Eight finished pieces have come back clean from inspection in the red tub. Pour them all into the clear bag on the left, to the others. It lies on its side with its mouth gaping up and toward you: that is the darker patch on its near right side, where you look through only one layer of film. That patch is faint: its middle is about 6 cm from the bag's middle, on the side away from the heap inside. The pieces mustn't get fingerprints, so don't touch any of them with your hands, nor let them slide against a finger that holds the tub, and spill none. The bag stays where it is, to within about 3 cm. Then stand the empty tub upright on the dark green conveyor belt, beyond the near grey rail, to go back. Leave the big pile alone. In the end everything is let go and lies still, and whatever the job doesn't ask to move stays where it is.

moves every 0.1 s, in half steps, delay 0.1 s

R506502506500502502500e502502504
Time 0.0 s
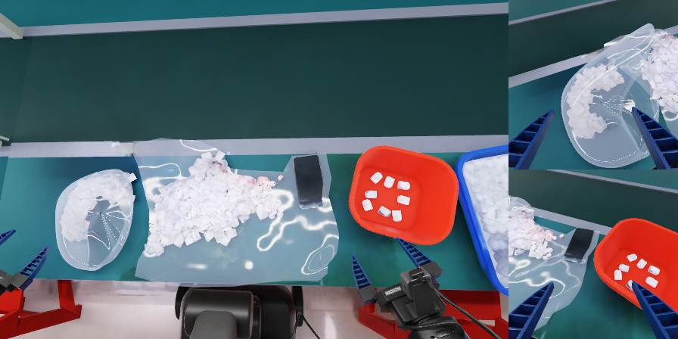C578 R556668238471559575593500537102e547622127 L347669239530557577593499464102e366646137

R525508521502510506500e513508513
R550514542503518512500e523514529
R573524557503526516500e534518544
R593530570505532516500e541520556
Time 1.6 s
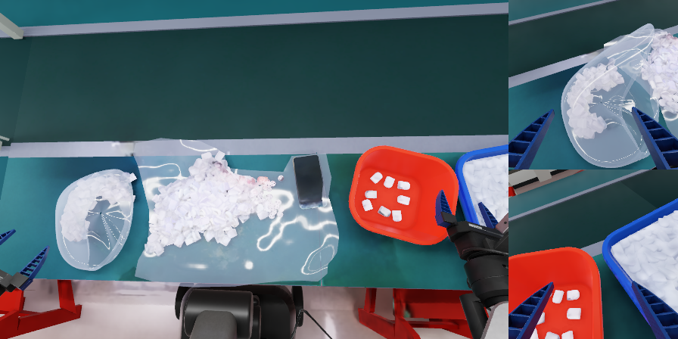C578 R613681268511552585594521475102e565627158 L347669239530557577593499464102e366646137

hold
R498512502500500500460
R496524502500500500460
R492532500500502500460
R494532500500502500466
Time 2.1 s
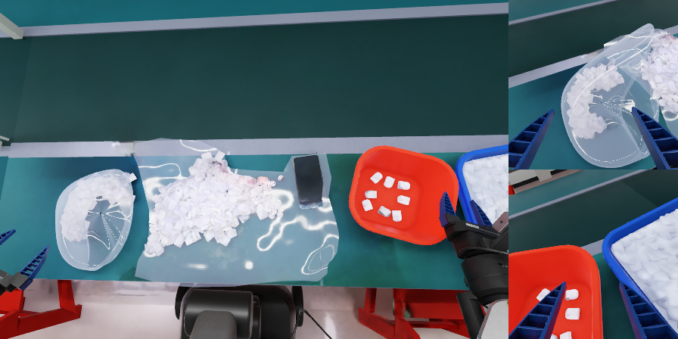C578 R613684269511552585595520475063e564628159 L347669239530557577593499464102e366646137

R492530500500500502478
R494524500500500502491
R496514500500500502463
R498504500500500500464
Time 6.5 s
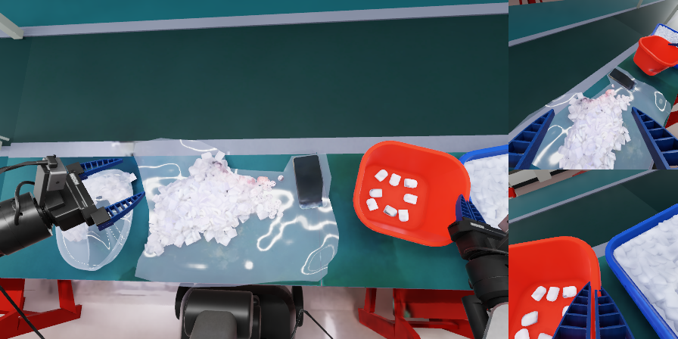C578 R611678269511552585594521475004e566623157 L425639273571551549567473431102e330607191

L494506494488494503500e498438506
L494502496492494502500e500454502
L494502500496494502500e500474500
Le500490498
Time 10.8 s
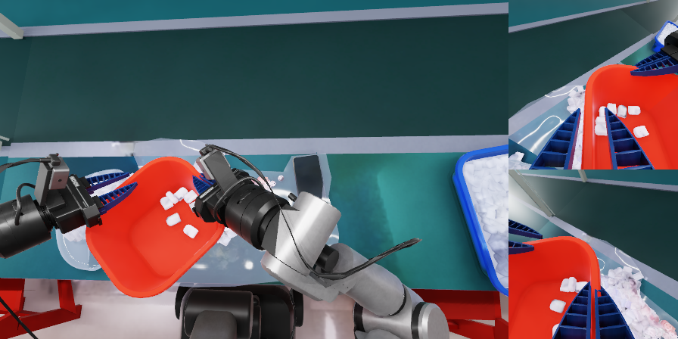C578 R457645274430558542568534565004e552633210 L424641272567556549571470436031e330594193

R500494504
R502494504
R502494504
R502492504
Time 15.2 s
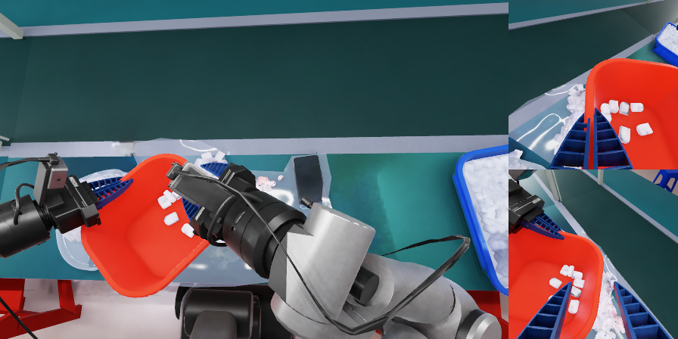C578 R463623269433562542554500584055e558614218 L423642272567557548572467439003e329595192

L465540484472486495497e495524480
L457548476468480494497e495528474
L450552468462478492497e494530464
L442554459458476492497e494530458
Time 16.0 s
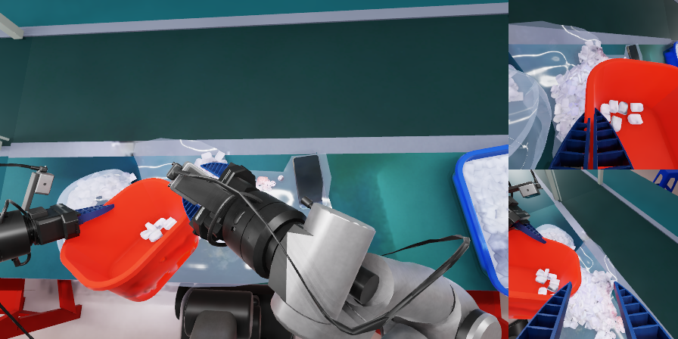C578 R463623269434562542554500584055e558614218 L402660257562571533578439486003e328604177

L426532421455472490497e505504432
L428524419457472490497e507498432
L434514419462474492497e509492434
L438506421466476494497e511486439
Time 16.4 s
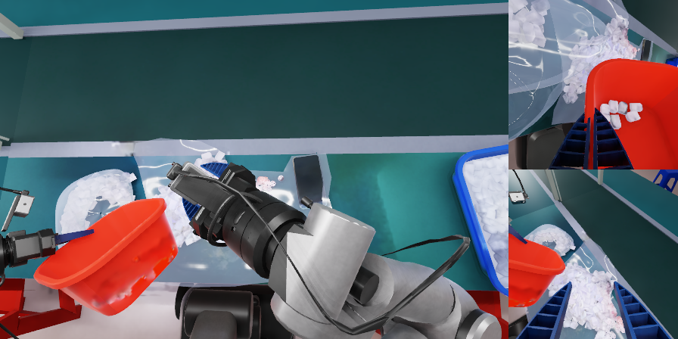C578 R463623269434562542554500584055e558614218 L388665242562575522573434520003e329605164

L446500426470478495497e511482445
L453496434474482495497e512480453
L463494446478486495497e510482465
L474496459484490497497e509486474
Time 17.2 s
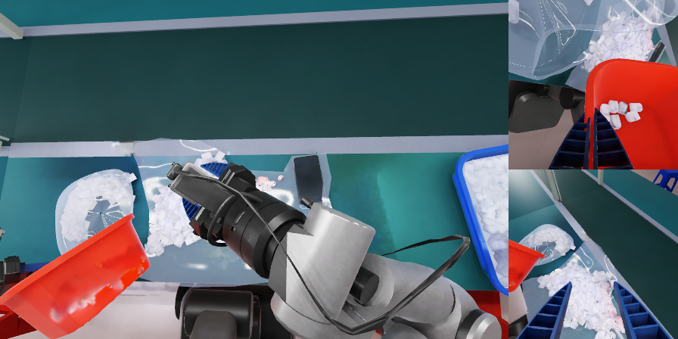C578 R463623269434562542554500584055e558614218 L375664224562577514564440549003e332600151

hold
L502500496
L502500496
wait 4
L500512502496496496497
L498522504490492492497
L496524508490490492497
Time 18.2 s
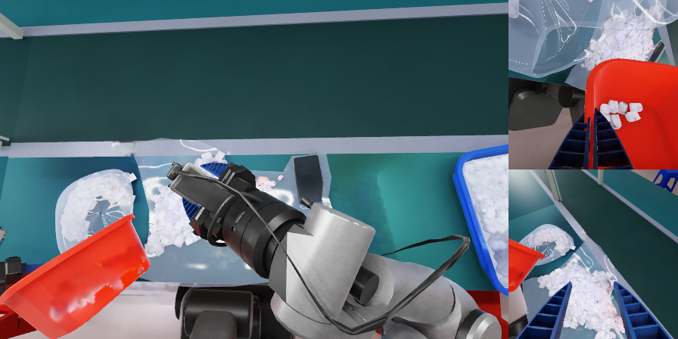C578 R463623269434562542554500584055e558614218 L375666223564576513561440552003e331600151

L496520508492492494497e493482520
L496516508488492493497e491478528
L492516506486490491497
L492512508487490489497
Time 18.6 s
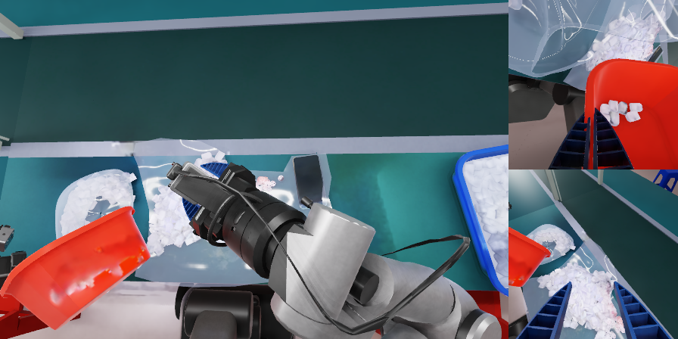C578 R463623269434562542554500584055e558614218 L375669225567573511554441560003e330598156

L492510510487492489497
L492510508488492491497e492488534
L492508508490494492497e494486532
L492508506492494494497
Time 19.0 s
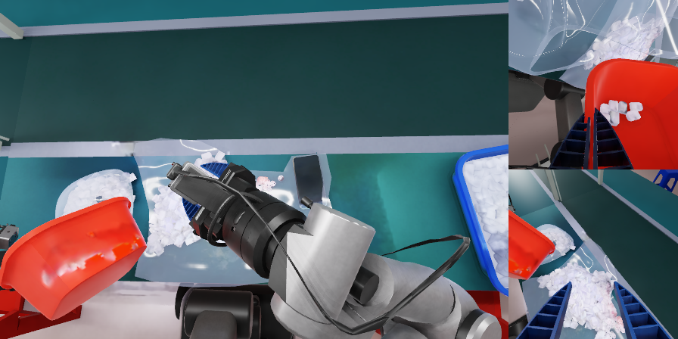C578 R463623269434562542554500584055e558614218 L374671226573568509545443569003e329597162

L494504506490494490497
L494502506485492487497
L494502506492496492497
L496500506492496492497
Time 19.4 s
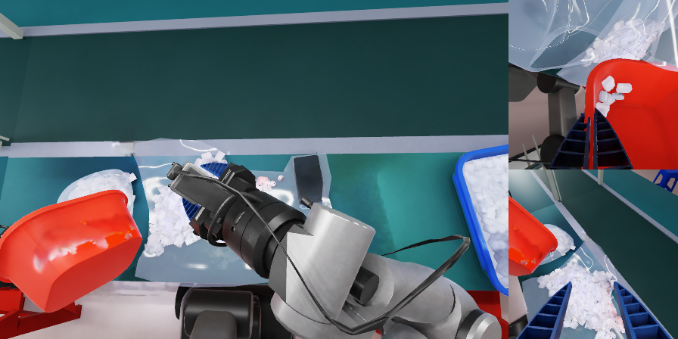C578 R463623269434562542554500584055e558614218 L373672227577563507537446575003e328597166

L496498506489494488497e497494528
L494498506487492489497e497498530
L492500504485494489497
L492500506487496487497
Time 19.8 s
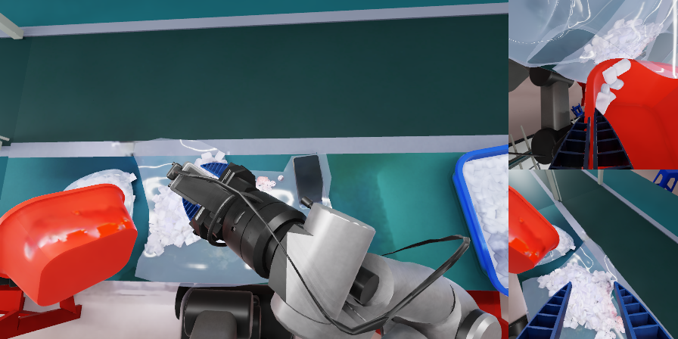C578 R463623269434562542554500584055e558614218 L372672228582557506530449581003e327598170

L494500510489494486497
L496500508494496490497e501510518
L496500506494496490497e501508518
L492500504490496490497
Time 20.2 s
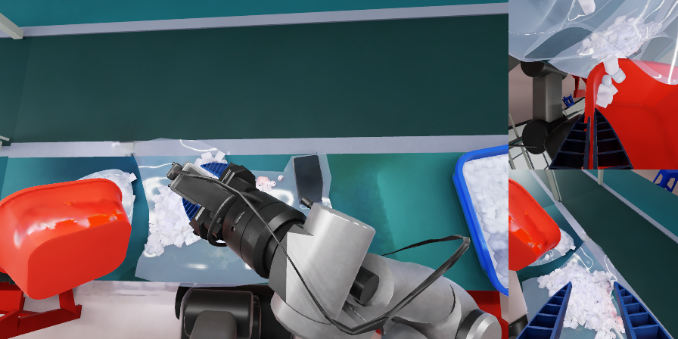C578 R463623269434562542554500584055e558614218 L371672229586550505523453585003e328603174

L494500504492496490497
L494500506494496490497
L494502506491496488497
L496502506494498492497e501500526
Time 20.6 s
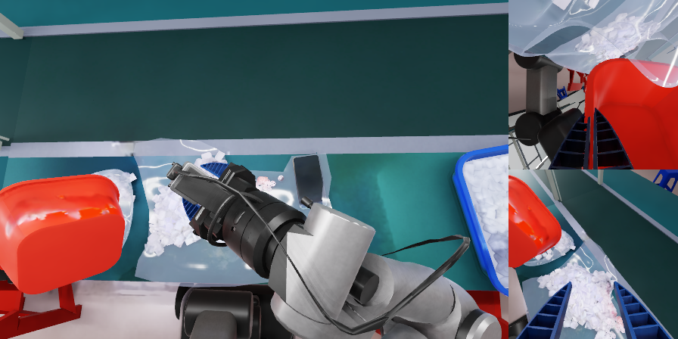C578 R463623269434562542554500584055e558614218 L370672229590543505516457589003e328607176

L496500502
L496500500
hold
hold
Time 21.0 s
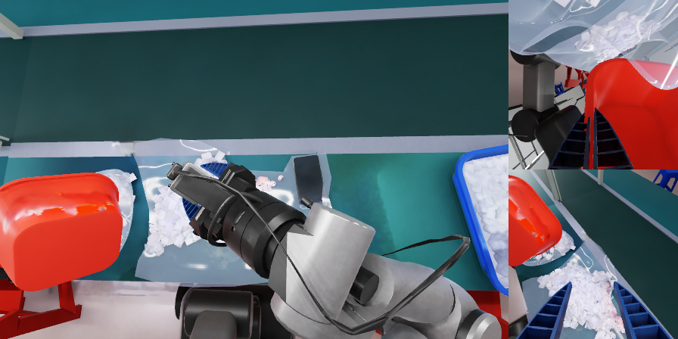C578 R463623269434562542554500584055e558614218 L370672229591541504515459590003e328607179

hold
L500498504e500498502
L508496510504504502497e500496508
L519494517508508502497e501494518
L527490525512514503497e501490526
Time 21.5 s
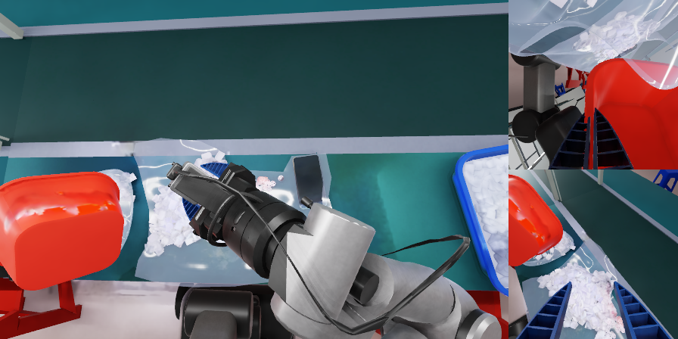C578 R463623269434562542554500584055e558614218 L371671231591542503517457589003e328606180

L535486530516518505497e502484532
L540482534520520507497e502478536
L544480536522522509497e504472536
L544476536524524509497e504468536
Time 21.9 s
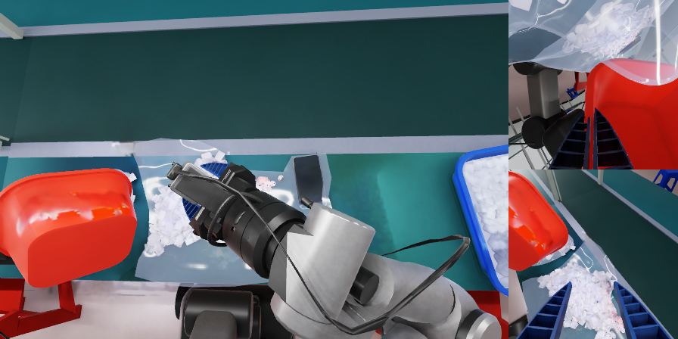C578 R463623269434562542554500584055e558614218 L378669237589546497529448580003e328603186

L544472534527524511497e506464534
L540470532529522511497e505458528
L537468530531522513497e507454522
L533466528529518513497e507454518
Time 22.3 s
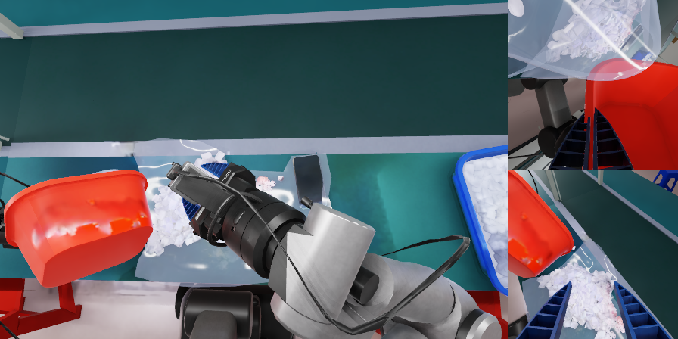C578 R463623269434562542554500584055e558614218 L386664244584553493545436563003e330595192

L529466525531518511497e506456510
L525466523528516509497e506458506
L523466521526512509497e506460500
L521468519526510509497e504464492
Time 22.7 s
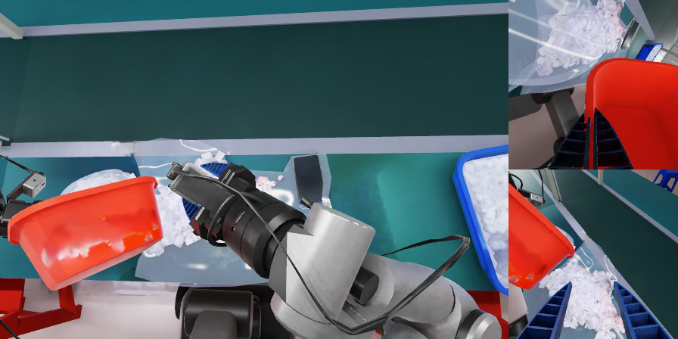C578 R463623269434562542554500584055e558614218 L392657249580560495556429543003e331587194

L519470515526508507497e504468490
L515474511522508505497e503474488
L512476509518506503497e502480490
L510480510516504501497e502486490
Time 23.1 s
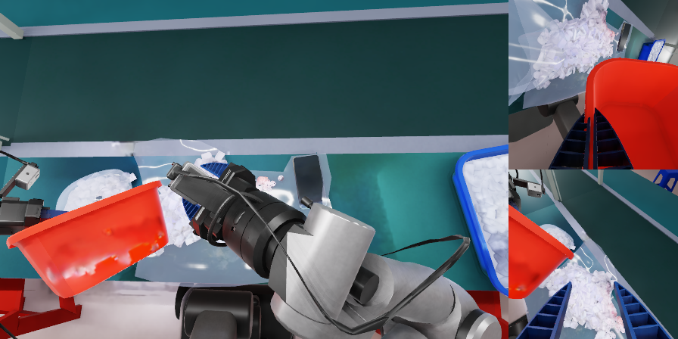C578 R463623269434562542554500584055e558614218 L395652252577564501562426527003e332581193

L508486506512502501497e500490492
L506492504506502502497e500494494
L502496500e500498498
hold
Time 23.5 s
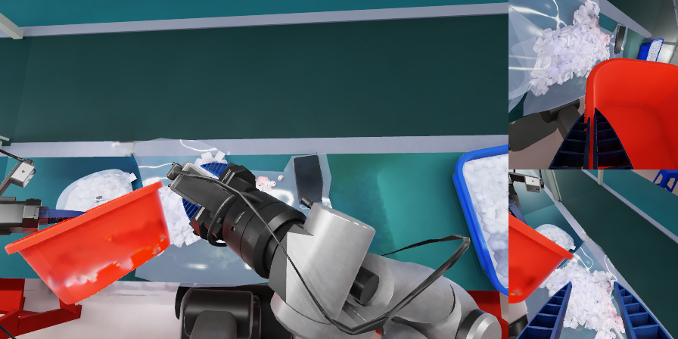C578 R463623269434562542554500584055e558614218 L397649253576565504563425520003e332579191

hold
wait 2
L502502504500498498497e500502502
L505504522504496498497e500504510
L510506548510494498497e503510520
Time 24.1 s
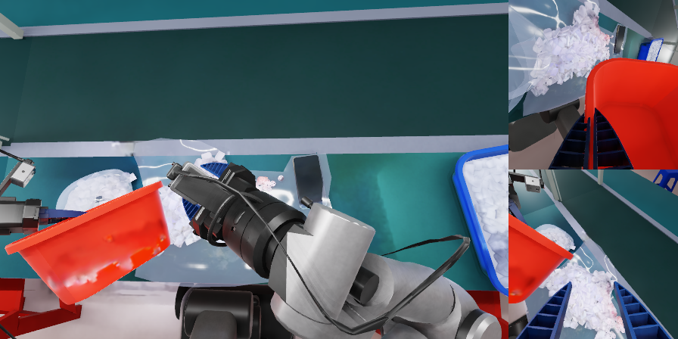C578 R463623269434562542554500584055e558614218 L397649253576564505562424520003e332579192

L517510569516490495497e506514532
L520514589518486495497e508518540
L521520603520484497497e512524549
L522522621524482497497e517528555
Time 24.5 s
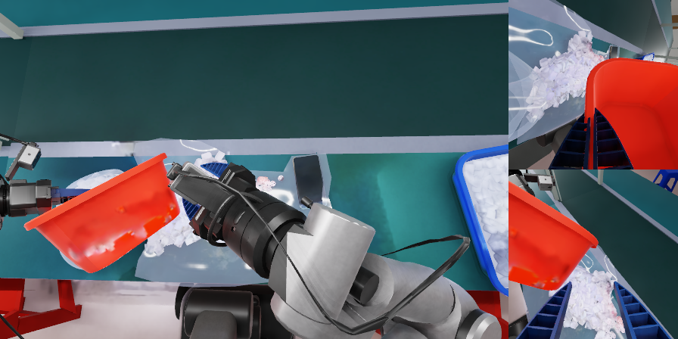C578 R463623269434562542554500584055e558614218 L400652269577561518559421516003e333582198

L520528629526480499497e521532561
L514534635526476503497e527534563
L513538642526474507497e533536567
L509544642527472511497e541538568
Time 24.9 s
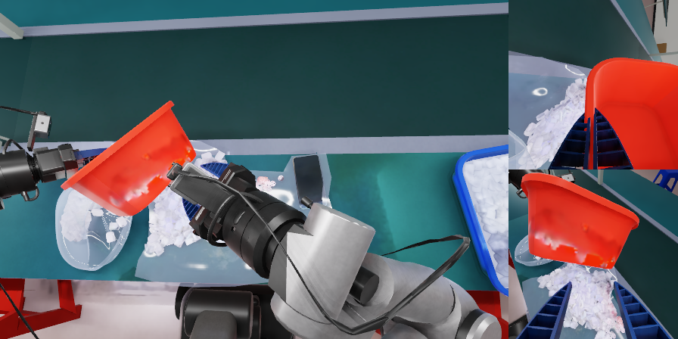C578 R463623269434562542554500584055e558614218 L403658296572556542558419510003e338589210

L504548638527470515497e547540566
L498552630525470519497e553542564
L494554620523470523497e559544561
L489554609521468527497e565544557
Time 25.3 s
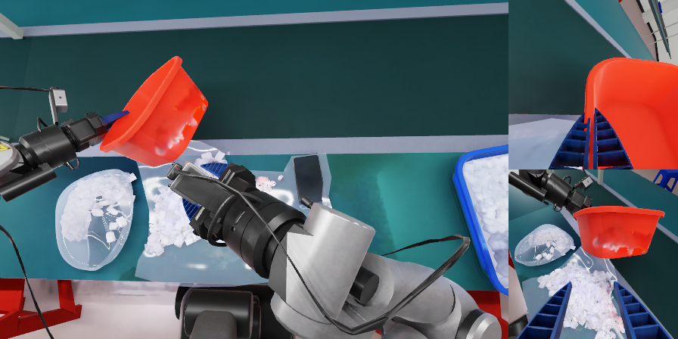C578 R463623269434562542554500584055e558614218 L402668324553553566565425508003e347597223

L487554597519468529497e569542553
L486550581516470533497e572542547
L485546565514472535497e574540541
L486540549512472533497e574538535
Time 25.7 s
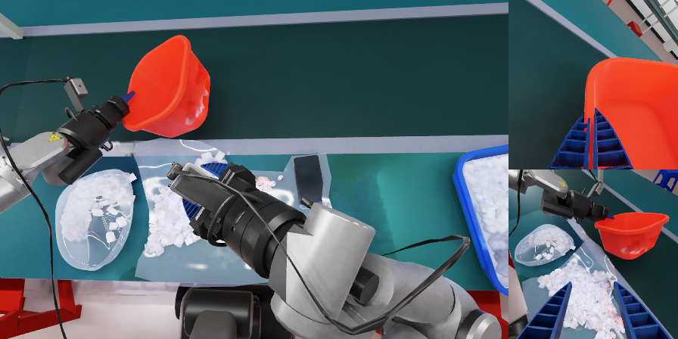C578 R463623269434562542554500584055e558614218 L398679343524552582578440516003e361606234

L486534537510476536497e573536527
L489526523506476534497e571532523
L491518512506478532497e567528517
L494512504503480530497e563524511
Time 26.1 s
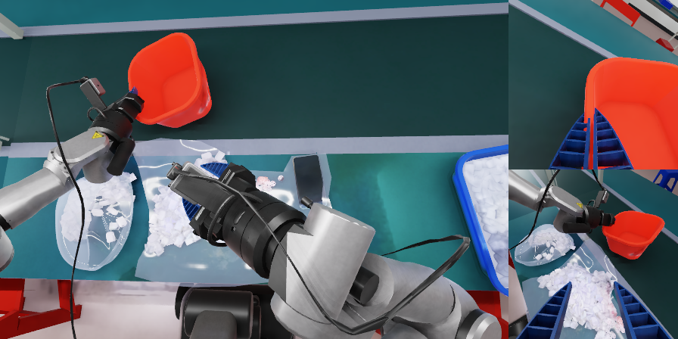C578 R463623269434562542554500584055e558614218 L395686349495550587587459528003e375613239

L494508500501482528497e556522507
L498502496501486524497e548518506
L498500494503488518497e538512502
L500498494503492514497e528508501
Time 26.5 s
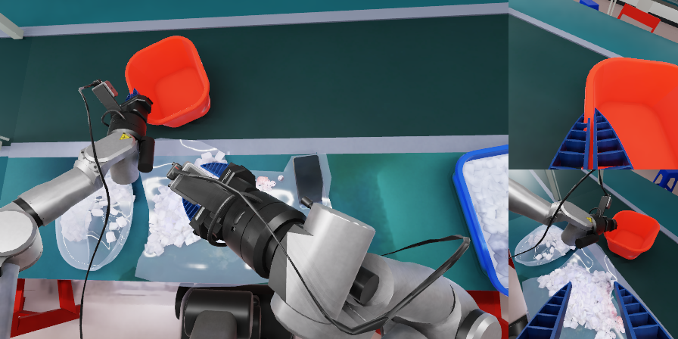C578 R463623269434562542554500584055e558614218 L393688348476546585589475538003e385617240

L500496498500496508497e516504501
L500494500e506500500
L498494502
L500494504
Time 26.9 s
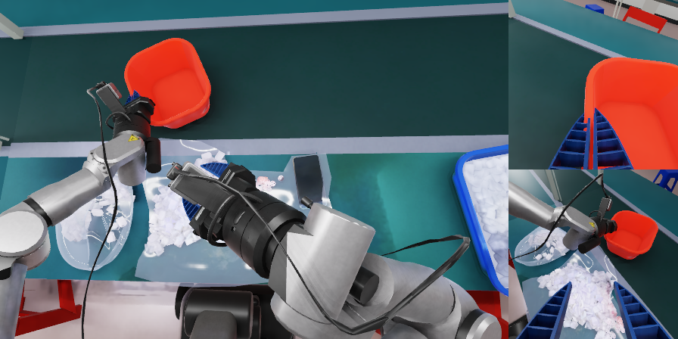C578 R463623269434562542554500584055e558614218 L393688347472545585589479541003e388618240

L498494504
L500496502
hold
hold
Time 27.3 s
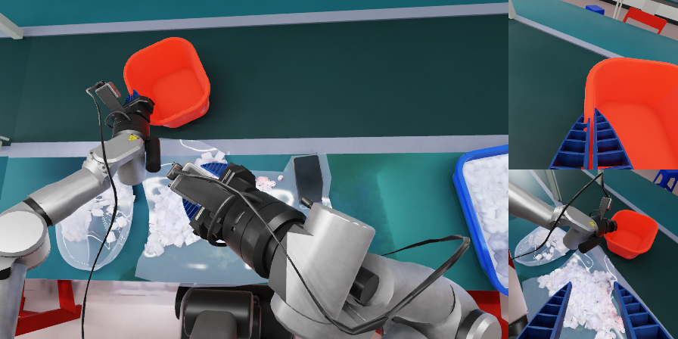C578 R463623269434562542554500584055e558614218 L393687348472545585589479541003e389618240

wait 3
L502508500
L502516500
L500520498
L496518498
L496510498500500500533e500520492
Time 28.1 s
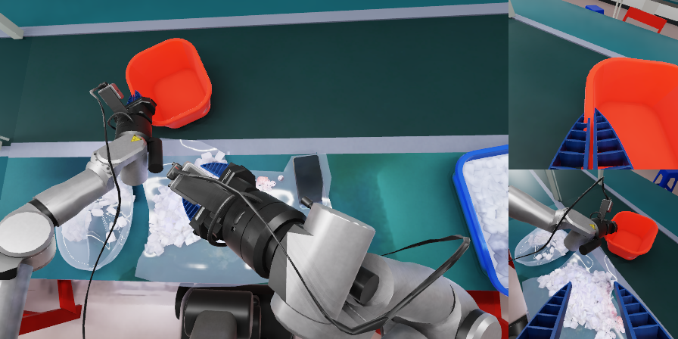C578 R463623269434562542554500584055e558614218 L394689348472545585589479541003e390620240

L498506498500500500533e496516494
L494506496500498498524
L494506498498498500506
L494506498
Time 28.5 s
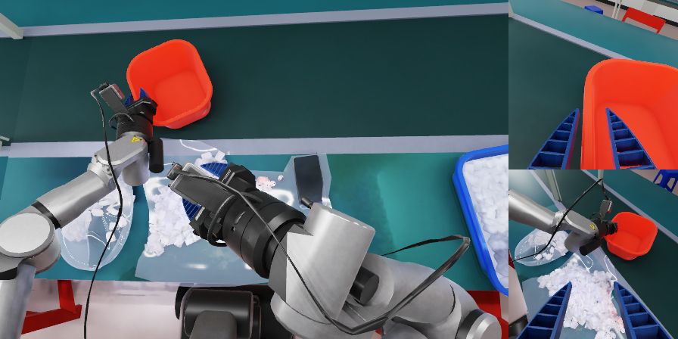C578 R463623269434562542554500584055e558614218 L394690348472544585589479540035e390622239

L498506498
L500504498
L500492494500500500510
L500480490500500500510
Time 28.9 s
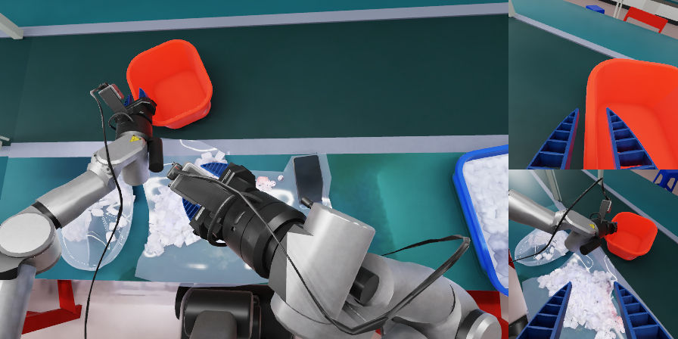C578 R463623269434562542554500584055e558614218 L393690348471545585589479541037e389621239

L496468492502500500506
L496466492
L496468490
L496470492
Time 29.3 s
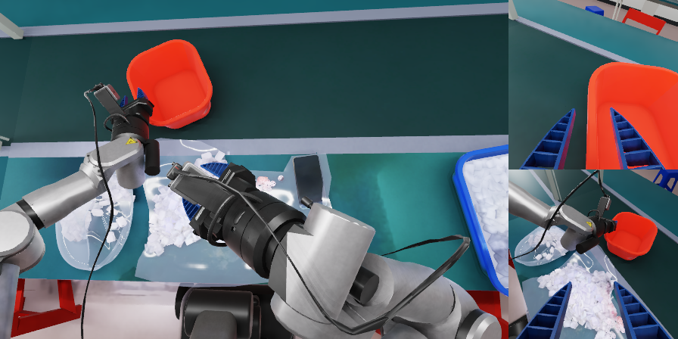C578 R463623269434562542554500584055e558614218 L393685345472544585589479541045e384617240

L498472492500500500511
L498470492500498500511
L496468492500498500506
L496468490
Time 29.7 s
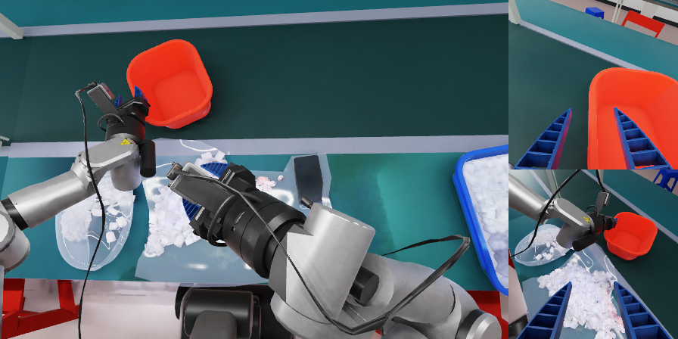C578 R463623269434562542554500584055e558614218 L393680343472545585589479541055e380613240

L496468490
L498472492
L498482496
L496492500
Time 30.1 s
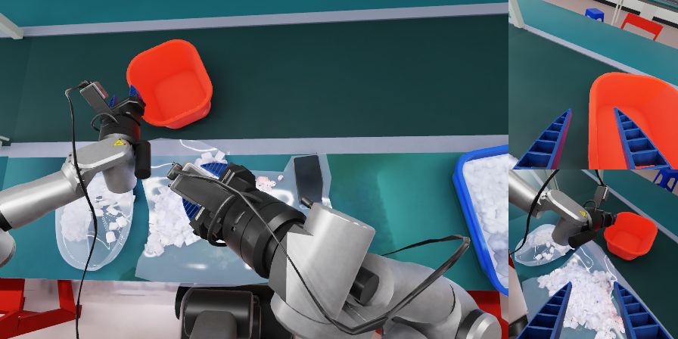C578 R463623269434562542554500584055e558614218 L393675341472545585589479541055e376609240

L498498500
L496496500
L496496502
L496496502
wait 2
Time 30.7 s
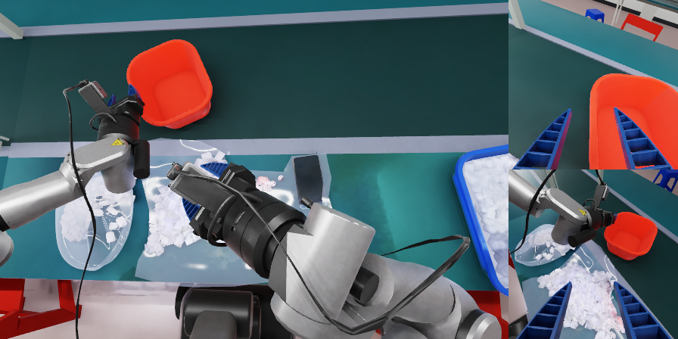C578 R463623269434562542554500584055e558614218 L393674341471544585589479541055e376608240

hold
hold
hold
hold
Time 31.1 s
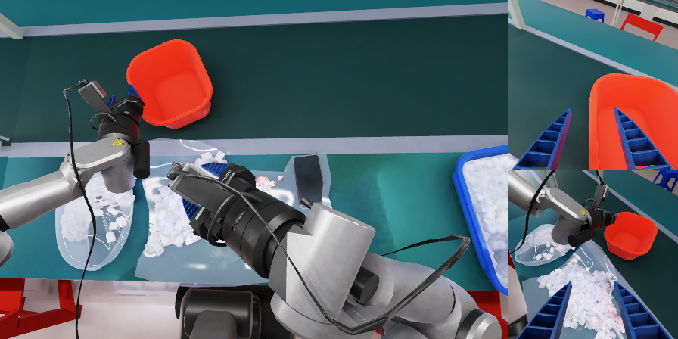C578 R463623269434562542554500584055e558614218 L393674341471545585589479541055e376608240

hold
hold
hold
hold
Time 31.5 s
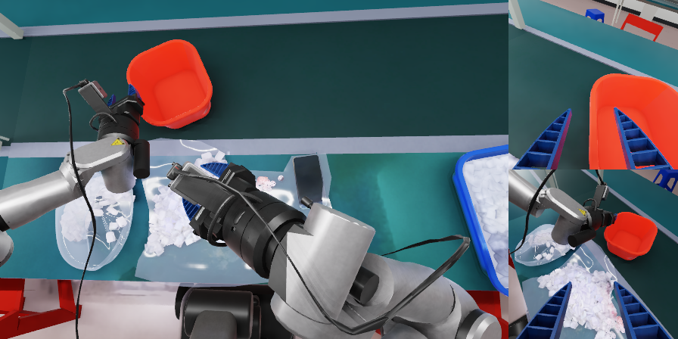C578 R463623269434562542554500584055e558614218 L392674341471545585589479541055e376608240

hold
hold
hold
hold
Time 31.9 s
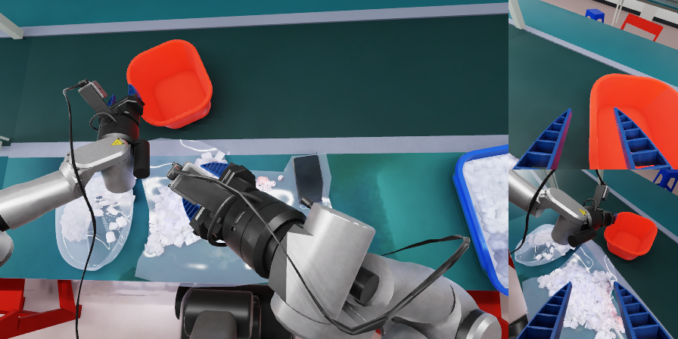C578 R463623269434562542554500584055e558614218 L392674341471544585589479541055e376608240

done
